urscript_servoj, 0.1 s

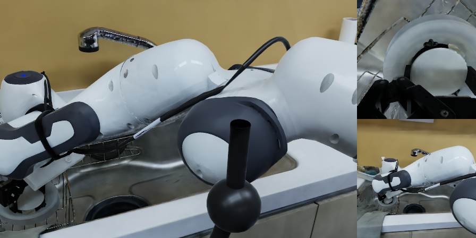R joints 35 73 2 -45 -1 134 -1, 688 507 196, 19 15 -97, -60 80 1, 75. Camera -45 417 742, 82 -35 -45, -39 -92 0
servoj([0.6177, 1.2802, 0.0292, -0.7862, -0.0238, 2.3415, -0.0155])
rq_move(39)

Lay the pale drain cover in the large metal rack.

servoj([0.6272, 1.3147, 0.0243, -0.7323, -0.0305, 2.3329, -0.0140])
rq_move(155)
